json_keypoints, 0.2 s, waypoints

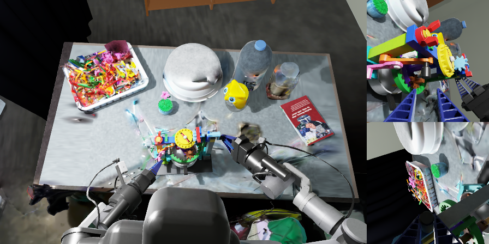R 453 -173 255, 71 54 -45, -50 -7 -86, 17. L 329 77 276, 83 -45 -31, 6 -49 87, 29. Camera 39 -12 1326, 40 0 -91, 5 -100 2
{"right": {"points": [368.1, -237.5, 309.8, 462.3, -171.3, 271.3, 444.0, -173.8, 239.6]}, "left": {"points": [229.0, 131.2, 313.8, 330.5, 64.6, 297.6, 327.6, 88.6, 255.0]}}

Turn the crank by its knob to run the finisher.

{"right": {"points": [368.3, -238.0, 309.4, 460.6, -171.3, 268.7, 445.7, -173.7, 242.3]}, "left": {"points": [229.1, 131.6, 314.7, 330.8, 65.0, 298.6, 327.6, 89.8, 254.9]}}
